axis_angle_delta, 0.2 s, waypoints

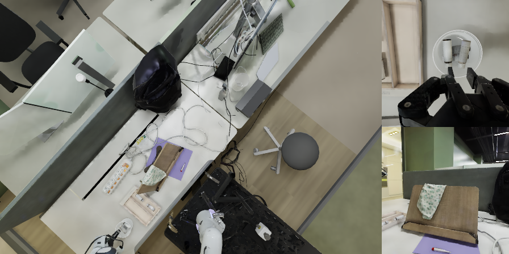R 449 453 144, -5 0 -100, -1 100 0, 31. Camera 484 -412 1295, 4 -5 -100, -77 -64 0

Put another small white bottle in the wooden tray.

position: 0.7 1.6 -0.8; rotation: -0.15 -0.57 -0.81 1.1; gripper: 3.2
